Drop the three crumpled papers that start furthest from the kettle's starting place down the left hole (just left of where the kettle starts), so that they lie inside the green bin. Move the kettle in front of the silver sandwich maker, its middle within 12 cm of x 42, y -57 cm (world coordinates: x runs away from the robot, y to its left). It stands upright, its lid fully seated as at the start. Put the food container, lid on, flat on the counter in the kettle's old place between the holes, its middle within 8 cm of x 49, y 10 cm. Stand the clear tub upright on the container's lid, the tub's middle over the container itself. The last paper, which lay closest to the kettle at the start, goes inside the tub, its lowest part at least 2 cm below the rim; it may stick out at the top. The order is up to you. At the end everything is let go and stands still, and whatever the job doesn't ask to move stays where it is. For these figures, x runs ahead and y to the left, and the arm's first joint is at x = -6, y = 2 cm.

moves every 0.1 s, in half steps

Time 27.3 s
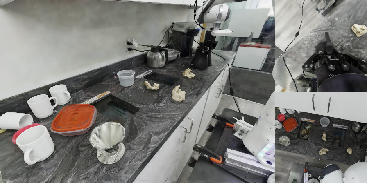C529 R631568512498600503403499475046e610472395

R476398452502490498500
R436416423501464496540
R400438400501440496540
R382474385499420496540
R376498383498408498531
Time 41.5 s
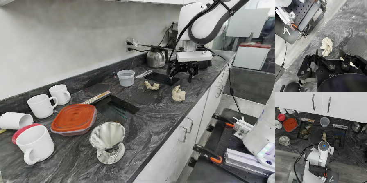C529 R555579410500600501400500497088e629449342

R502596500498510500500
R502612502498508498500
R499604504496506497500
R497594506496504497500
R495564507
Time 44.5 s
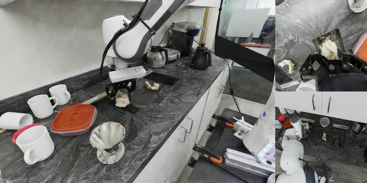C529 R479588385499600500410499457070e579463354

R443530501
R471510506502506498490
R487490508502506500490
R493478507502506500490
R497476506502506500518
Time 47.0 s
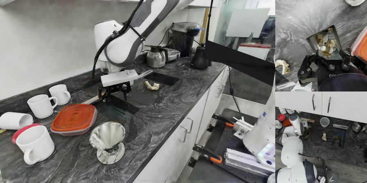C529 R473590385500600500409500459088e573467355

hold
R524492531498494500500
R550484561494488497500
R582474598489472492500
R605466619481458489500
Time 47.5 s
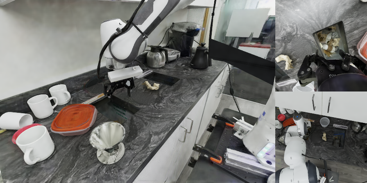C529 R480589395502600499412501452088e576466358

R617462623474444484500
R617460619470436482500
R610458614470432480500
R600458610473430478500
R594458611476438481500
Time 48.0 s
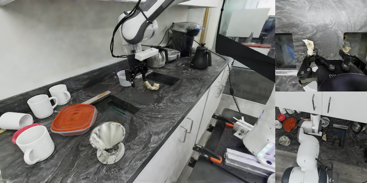C529 R502583418515598489434502425088e583464366

R591460617482446481500
R568480598488464486500
R548498577491478491500
R520510543493488493500
R503512523495492495500
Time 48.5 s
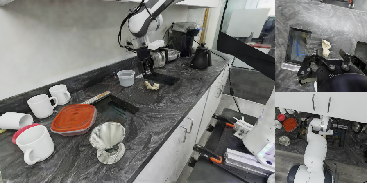C529 R517578435524596488451501413088e585465371

R493508509497494496500
R489504507496494497500
R489500507496494497500
R489500507496494497500
R491502505
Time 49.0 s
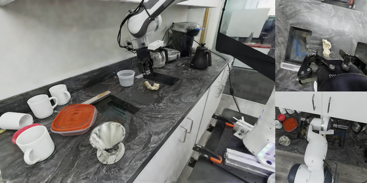C529 R517578436525596487453500412088e584466372

R494504503
R496504501
hold
hold
hold
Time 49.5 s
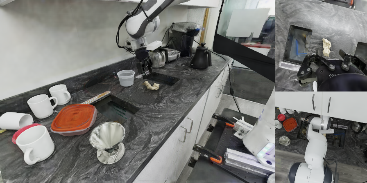C529 R516579436526596486454500411088e582467373

R502496498
R502498498
R503498496
R501498496
R501498496
R501498496
R501498496
R502528498500504500492
R502558498500504500492
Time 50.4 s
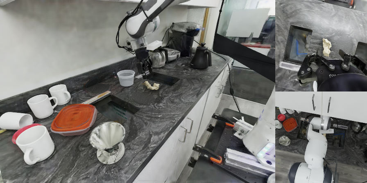C529 R516579436526596487454500411086e582467373

R502584498500504500494
R498600502
R494596501
R492586503
R492558503501506504500
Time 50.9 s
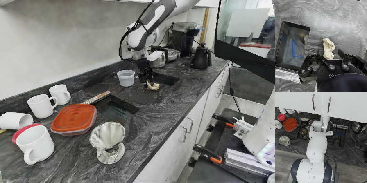C529 R517594436528595486454500411080e579471376

R492534503503506504500
R492518503503506504500
R492510503503504504500
R492508501504504503460
R492508501502504502460
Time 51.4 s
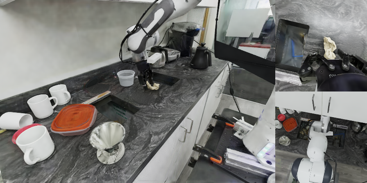C529 R517596436527595486454500411074e578473377

R494508499502504502460
R496508497502504502460
R498506498500502502460
R498504498500500500460
R498500498500500500460
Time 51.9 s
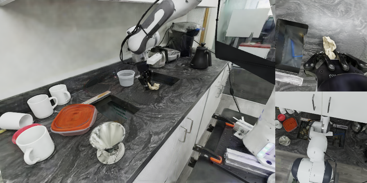C529 R516597436526596486452500412038e578472377

R498500500500500500463
R498500500500500500463
R498500500500500500463
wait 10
R500478500501500504490
R498458500505502509490
R469428504514504528490
R447404507524508546490
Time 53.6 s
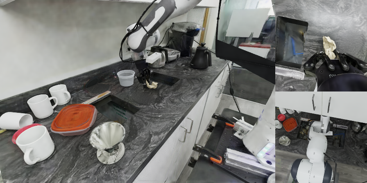C529 R511593438518598491451501413038e580470375

R428390507534512561490
R425386504539514568490
R423392502543514570490
R423400504545516571490
R420412510544516566490
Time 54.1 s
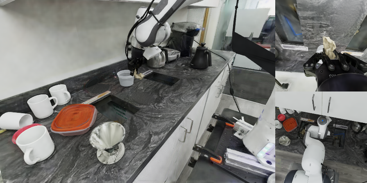C529 R491574444474595519443501418038e588461367

R415418515542516560490
R413428531536514549490
R411436547531512538490
R426460569517506520490
R438482589509502505490
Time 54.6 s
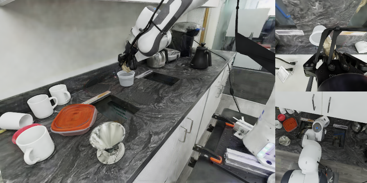C529 R475562450451578539436498423038e586462365

R467510596503500494490
R494534594497500490490
R505564565494498487490
R507582539492496485490
R502590514492494485490
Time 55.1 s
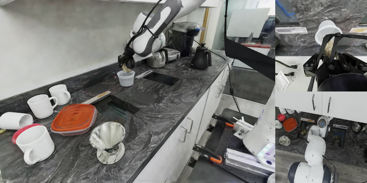C529 R475568462455580539434499425038e581468373

R497588504492494487490
R498584500492494487490
R500580502492494487490
R501556506493494489490
R499530508497494492490
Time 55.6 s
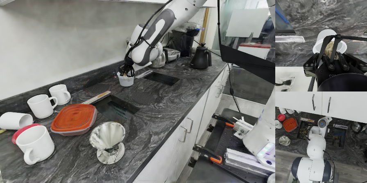C529 R475584461459585534434499424038e576474377

R499510510499494494490
R501500508499494496490
R501498506499494496490
R503500504499496496490
R503500504
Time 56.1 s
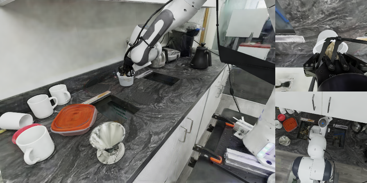C529 R474585462460585533435499424038e576475378

hold
hold
hold
hold
hold
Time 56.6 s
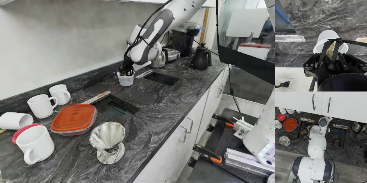C529 R475585462461586533436500423038e576475378

R500502500500500500514
R500500500500500500511
R500500500500500500511
R500500500500500500506
R509462491
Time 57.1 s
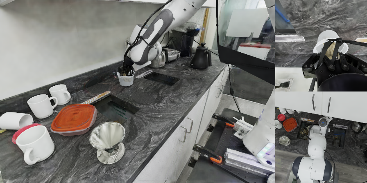C529 R475585462461586533436500423049e576474378

R520426483
R518412468
R518410454
R494436412498494498523
R466464378498490498523
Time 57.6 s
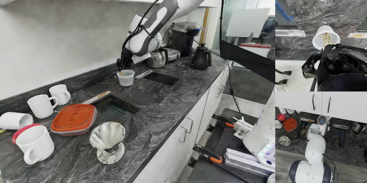C529 R473573459460585533437500422050e580470374

R439486349498482498521
R425498339500478498513
R420502340500472498500
R419502348502468498500
R419504354502464498500
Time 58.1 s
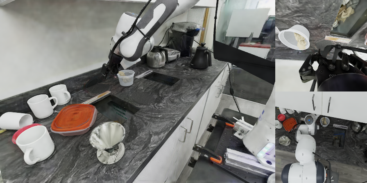C529 R457572430455586524451498413072e577468367

R414508361504458499500
R407512365504456499500
R399516367504454499500
R392520369504454499500
R390524368504456499500
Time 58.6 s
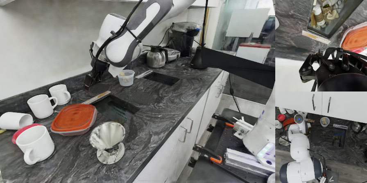C529 R438574399450586509480498402072e571472364

R388526368504458501500
R387528366506460501500
R387530364506464501500
R387530362506468501500
R394528371506480501500
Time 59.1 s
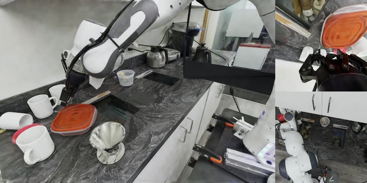C529 R419578372449586496503498400072e560482362

R401528382506488501500
R429522424506496501500
R454514466
R476508497506502499500
R488504513506504499500
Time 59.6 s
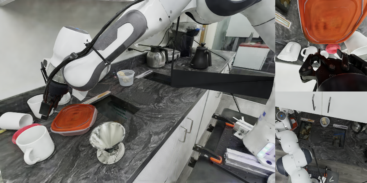C529 R410580358448585493508497400072e553490357

R492502511506504499500
R495504505506502499500
R498504500
R499504496
R499502496
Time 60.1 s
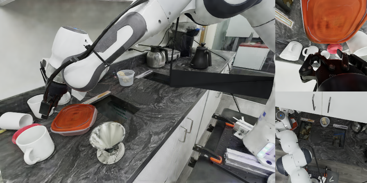C529 R409581360449586496507500400072e553491357

hold
hold
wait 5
R492520501
R482540500500502500500
R478556499
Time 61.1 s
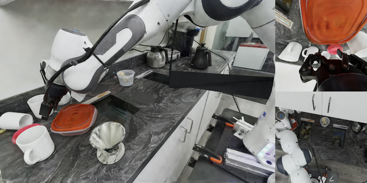C529 R408583360449586496507500400072e552492356

R476562499
R478544497
R480522499
R498506502
R516500502
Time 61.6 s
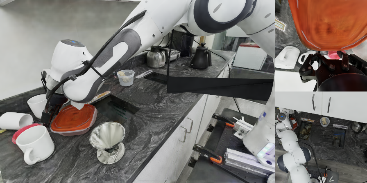C529 R407591360450587497506500400072e549498356

R544502504500500502500
R572506504
R598502505500500498500
R616494505501500496500
R631490503
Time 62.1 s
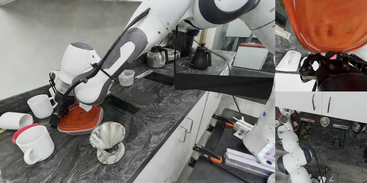C529 R415593361450587497506500400072e552492357

R641490501501500494500
R643490499501500494500
R646490497499500494500
R646490497499500494500
R646490497
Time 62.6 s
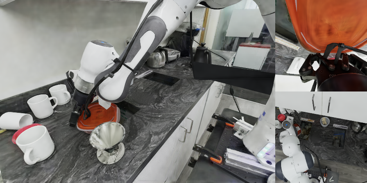C529 R433594362453588498506500400072e561480358

R644488497499500494500
R642488497
R640488496501498494500
R640488496501498492500
R639488498502496488500
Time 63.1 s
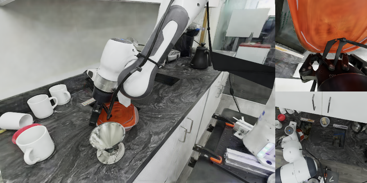C529 R453594363458591498505500400072e571470358

R637488498502496486500
R637490500500498484500
R635488500501498480500
R623488498502498482500
R609486498502496484500
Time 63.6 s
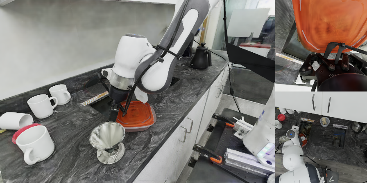C529 R470595363467594498505500400072e579463357

R581486497501496490500
R559488498501498494500
R537448497501500496500
R523408497501504496500
R530388488500530488500
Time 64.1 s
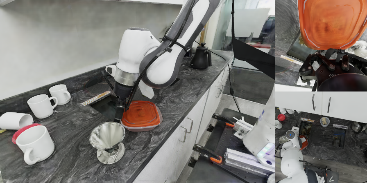C529 R477589363472596499503500400072e586459353

R539380479499554480500
R557410465496574473500
R568440459496582471500
R574472459492588471500
R573494463490590472500
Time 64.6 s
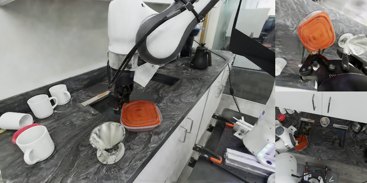C529 R485576357491599504457499410072e595454346

R569506465485590474500
R566510462481590475500
R563510454475592478500
R559510449472592482500
R560512441472592486500
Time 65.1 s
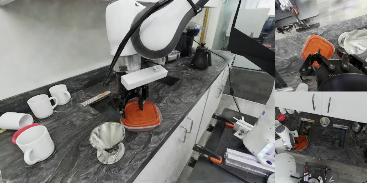C529 R495579350505600492414500448072e596454345

R565516436469592488500
R575516423473584490500
R580516414476576495500
R563506436488550500500
R545500462496530503500
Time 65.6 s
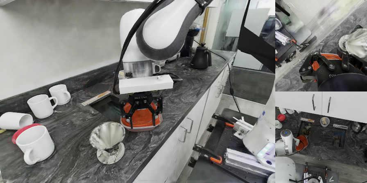C529 R503583338505597475401502489072e599453344

R530496484499516504500
R519494494499510504500
R513496496499506506500
R513498496499506506500
R512498498
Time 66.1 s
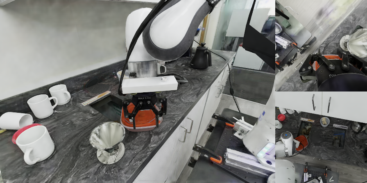C529 R506582336502597474400501496072e602452342

R510498497
R506498499
hold
hold
R496502501
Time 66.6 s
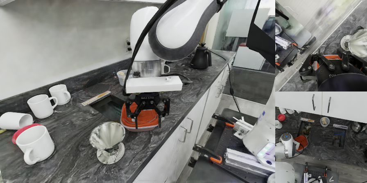C529 R508582336501597475400500497072e605451341

R496502501
R496502501
R496502501
R496502501
R496502501
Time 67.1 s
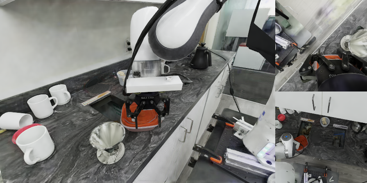C529 R508582336500597475400500496072e605451341

R496502499
R496502499
R496502497
R484524498500498498500
R472548500500496498500
R471564502
R477574507
R485558508
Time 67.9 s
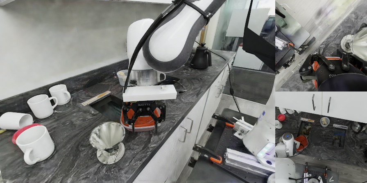C529 R505589336501596473400500496072e598453344

R491536507
R491514521
R493502535
R496498558
R498500574
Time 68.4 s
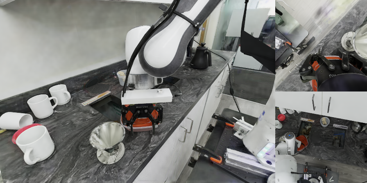C529 R503592340500596473400499496072e594454346

R502502593
R503502601
R504502605501496496500
R504502607501496494500
R504502605501496494500
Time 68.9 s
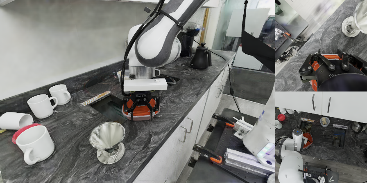C529 R503592358499596473400498496072e593455351

R504502605503496494500
R504502603503496494500
R504502603503496494500
R505502602501496494500
R505504602501496494500
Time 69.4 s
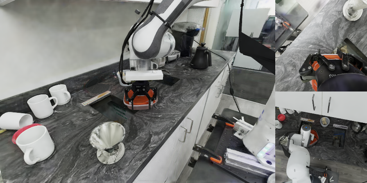C529 R502592377499596474400497496072e591457356

R504504591501496494500
R504504579501496494500
R505504551501496494500
R504502527503496494500
R507502511503496492500
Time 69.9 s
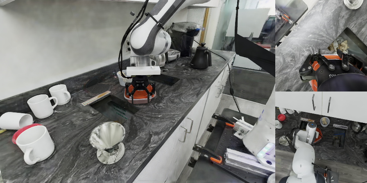C529 R502593388498596473400497496072e589459361

R507500505503496492500
R509498505503496492500
R508498503503496494500
R506500503503498494500
R504500503
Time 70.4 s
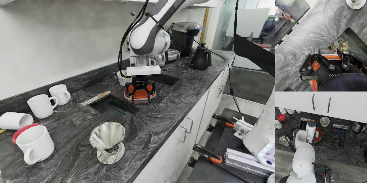C529 R503592388501597474400499494072e588459361

hold
hold
hold
hold
hold
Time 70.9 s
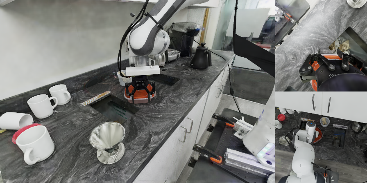C529 R503593388502597475400500494072e588459360

hold
R501464496
R501428492
R501410504502500500500
R504402517506498503500
R506412561521490507460
